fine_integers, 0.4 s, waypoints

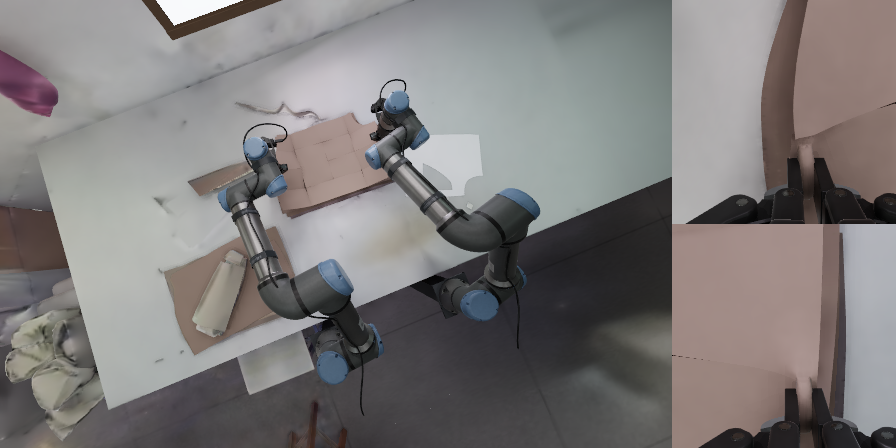R 771 -244 100, 0 0 -100, -4 -100 0, 9. L 797 246 101, 0 0 -100, -22 -98 0, 9. Camera 409 122 1238, 8 -3 -100, -37 -93 0
77063,-24414,9976,31364,-610,41,882,79661,24593,10099,-31201,3489,-24,888

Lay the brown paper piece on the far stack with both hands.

77004,-25002,8524,31365,-625,42,8,79669,25127,8531,-31204,3513,14,0
